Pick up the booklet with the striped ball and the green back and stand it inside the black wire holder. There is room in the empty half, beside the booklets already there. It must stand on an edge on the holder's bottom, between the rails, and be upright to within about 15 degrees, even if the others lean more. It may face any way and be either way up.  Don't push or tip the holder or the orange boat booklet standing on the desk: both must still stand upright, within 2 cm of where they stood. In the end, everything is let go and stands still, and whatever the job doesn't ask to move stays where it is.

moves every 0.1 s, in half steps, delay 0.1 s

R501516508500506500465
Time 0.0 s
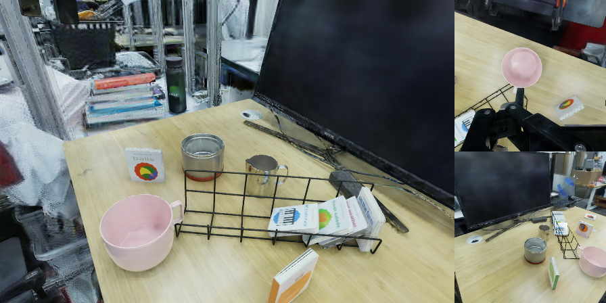C534 R446516336492599488419501559087e383446246

R501530516502514498465
R505556530502524496467
R504576542504534496478
R503562536502528496488
R504568538502530496500
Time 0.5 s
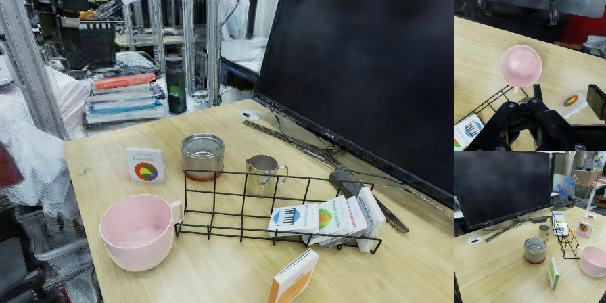C534 R446525340493599489426502568052e384445249

R506570542504534496500
R506568540504534496500
R506576542504538496500
R508580545504540496500
R508572543504536496500
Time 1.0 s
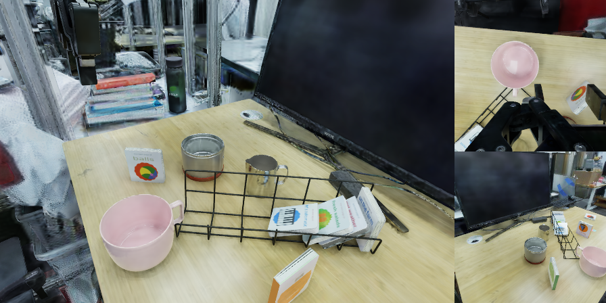C534 R447537347494599492441503581052e387444254

R508576547504538496500
R509578549504540496500
R506572548504536496500
R507576550504538496500
R507578554504538496500
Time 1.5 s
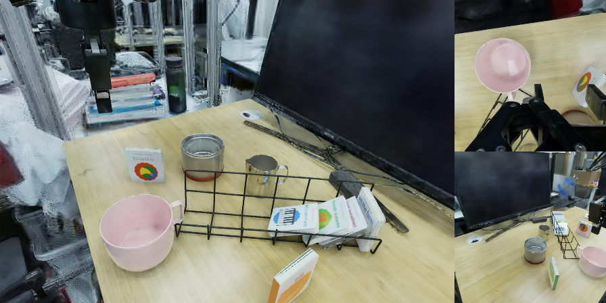C534 R448551354495600495460503591052e392444262

R509570549504536496500
R509572551504538496500
R513574555504538496500
R515568551502536496500
R515570557501536494500
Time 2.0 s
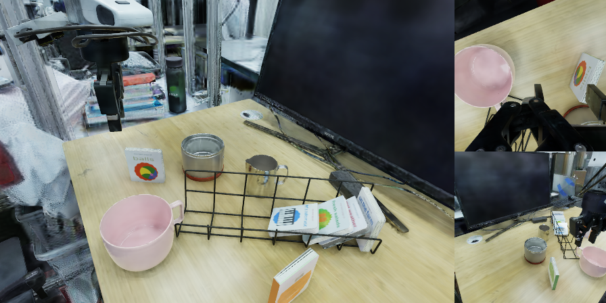C534 R449563362496600498479501598052e399444271

R518570565501538494500
R518562565501534494500
R516558565502528496500
R518548561502522496500
R515540555502518498500
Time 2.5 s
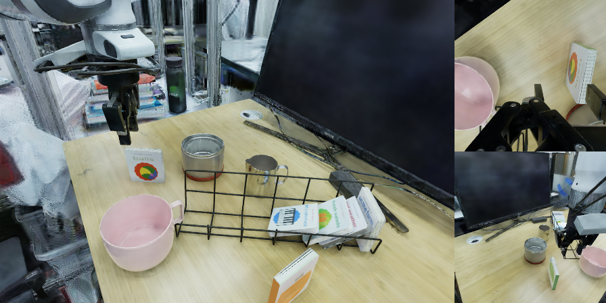C534 R450576372499600499500501600052e409447281

R515532549502514498500
R510522541500510498500
R509518537500506498500
R507514533
R505512532
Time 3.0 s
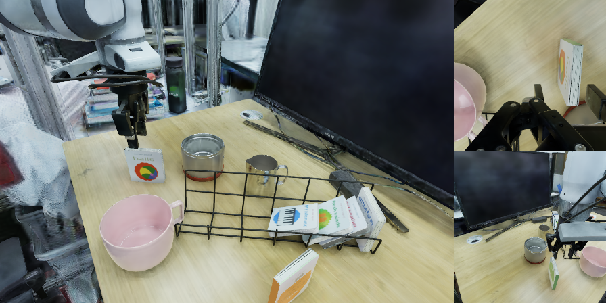C534 R452581377499600499506501600052e414449286

R505512532
R505512532
R507512531
R506508526
R506506522
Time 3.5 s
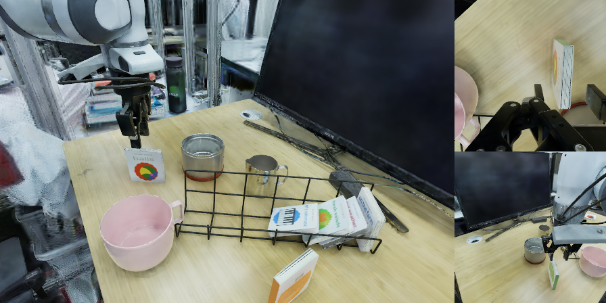C534 R452583380499600499506501600052e417451289

R506502518
R505500514
R505500512
R503500512
R503500510
